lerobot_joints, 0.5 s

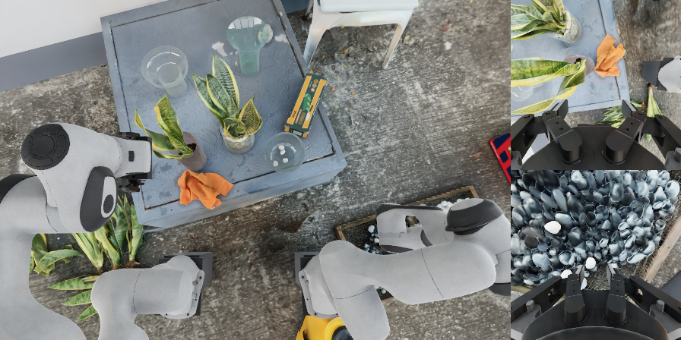R joints -70 54 6 -141 27 190 1, 118 -591 105, -4 10 -99, -66 75 10, 38. L joints 0 -53 -1 -147 1 106 44, 325 278 721, 20 2 -98, -98 -1 -20, 85. Camera 127 -37 1394, 26 2 -97, -1 -100 -2
{"right_j1.pos": -69.9, "right_j2.pos": 54.4, "right_j3.pos": 5.7, "right_j4.pos": -140.8, "right_j5.pos": 27.3, "right_j6.pos": 190.2, "right_j7.pos": 0.5, "right_grip.pos": 45, "left_j1.pos": 0.3, "left_j2.pos": -52.5, "left_j3.pos": -0.6, "left_j4.pos": -146.7, "left_j5.pos": 0.9, "left_j6.pos": 105.8, "left_j7.pos": 43.9, "left_grip.pos": 100}

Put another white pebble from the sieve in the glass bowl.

{"right_j1.pos": -71.1, "right_j2.pos": 59.7, "right_j3.pos": 6.3, "right_j4.pos": -136.7, "right_j5.pos": 26.5, "right_j6.pos": 192.3, "right_j7.pos": 0.8, "right_grip.pos": 45, "left_j1.pos": 0.3, "left_j2.pos": -52.5, "left_j3.pos": -0.6, "left_j4.pos": -146.7, "left_j5.pos": 0.9, "left_j6.pos": 105.8, "left_j7.pos": 43.9, "left_grip.pos": 100}
